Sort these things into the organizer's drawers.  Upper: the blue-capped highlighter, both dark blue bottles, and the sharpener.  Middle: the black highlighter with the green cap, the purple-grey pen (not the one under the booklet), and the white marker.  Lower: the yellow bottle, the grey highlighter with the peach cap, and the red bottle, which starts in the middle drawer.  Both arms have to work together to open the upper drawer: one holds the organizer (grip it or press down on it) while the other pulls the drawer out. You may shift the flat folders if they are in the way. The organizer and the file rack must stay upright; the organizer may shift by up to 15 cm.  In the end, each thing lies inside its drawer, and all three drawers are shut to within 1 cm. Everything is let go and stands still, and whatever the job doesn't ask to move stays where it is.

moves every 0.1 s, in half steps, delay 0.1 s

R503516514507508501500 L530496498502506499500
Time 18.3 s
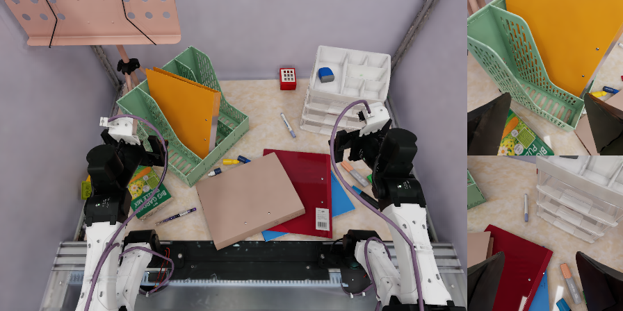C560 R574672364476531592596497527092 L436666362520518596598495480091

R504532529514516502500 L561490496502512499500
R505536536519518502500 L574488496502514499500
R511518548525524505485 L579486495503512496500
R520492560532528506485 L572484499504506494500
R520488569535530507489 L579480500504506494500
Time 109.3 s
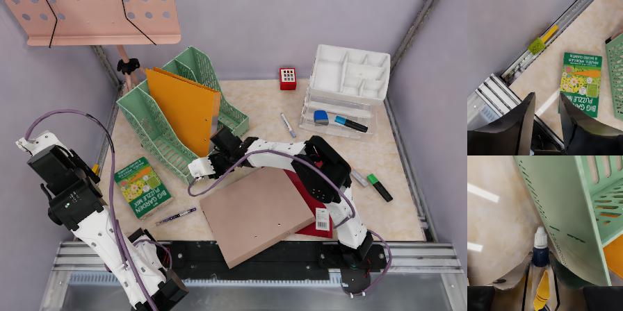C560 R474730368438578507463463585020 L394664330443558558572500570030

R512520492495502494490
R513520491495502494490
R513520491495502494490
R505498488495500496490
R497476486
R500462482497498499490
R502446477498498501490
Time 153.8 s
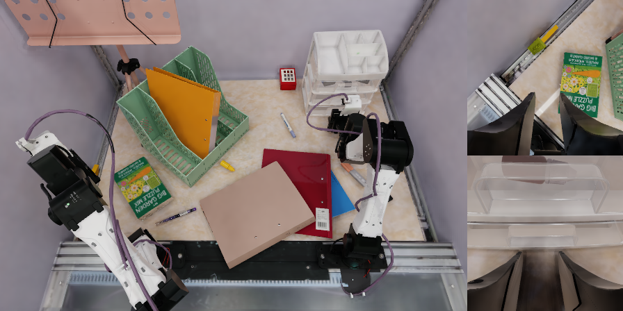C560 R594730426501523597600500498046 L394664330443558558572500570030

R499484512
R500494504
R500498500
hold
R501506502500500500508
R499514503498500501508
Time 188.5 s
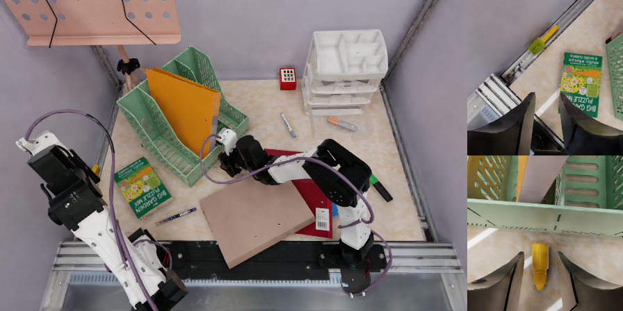C560 R483726375429550551559502580043 L394664330443558558572500570030

R494516501
R494518501
R492518502498500501500
R492514502
R493514504498500501500
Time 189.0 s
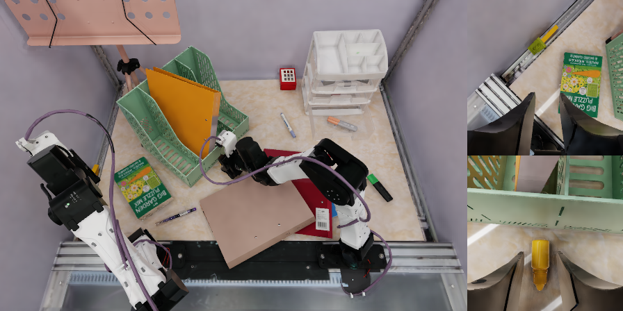C560 R483730374431552550559503580043 L394664330443558558572500570030

R491512505
R491508505
R491506505
R493506504
R493508504498500501464
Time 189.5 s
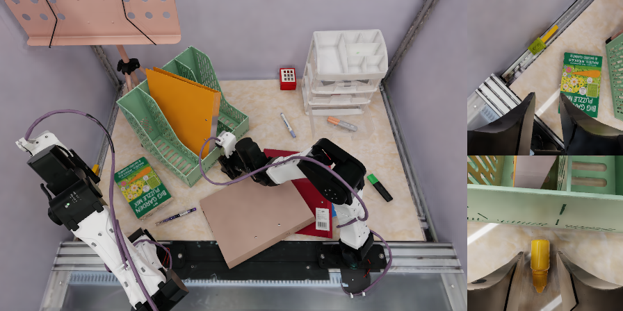C560 R483731374431552550559503580043 L394664330443558558572500570030

R492508502498500501464
R494508501498500501473
R496508500498500501487
R499508498498500501487
R499508498498500501487
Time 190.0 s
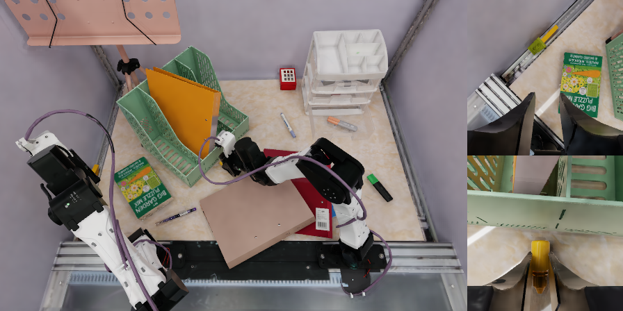C560 R482731375430552550559502580021 L394664330443558558572500570030

R500508496
R502508495
R504508494
R504508494
R504508494
R504506494
R504506494
R504506494
R504506494
R504506494
R504506494
R504506495
R504506494
R503506496
R504506495
R504506495
R503506496
R503506496
R504506495
R502506495
R503506496
R503506496
R503506496
R505494502
R508482507500502500490
R508466507504502503490
R508450507505502506490
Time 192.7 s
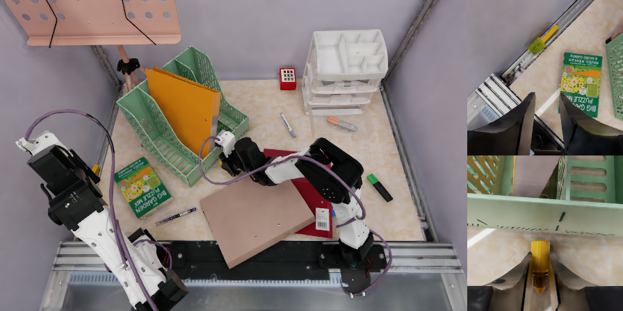C560 R482731375430551550559503580021 L394664330443558558572500570030

R507450510505502506490
R506452515508504507490
R499450521511504508490
R498450523512506510490
R498450523512506510490
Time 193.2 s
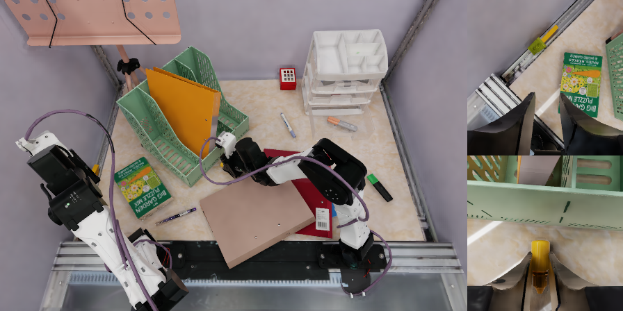C560 R483731373430553548559505581021 L394664330443558558572500570030

R498450523512506510490
R498452526512504510490
R493452526512504510490
R491460522511504508490
R493470522510504506490
